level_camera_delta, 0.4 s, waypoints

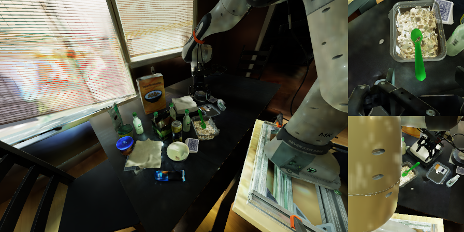R 161 387 669, 6 79 -61, -100 2 -8, 88. Camera 551, -3 61 79, 100 5 0

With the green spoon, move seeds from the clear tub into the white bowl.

done
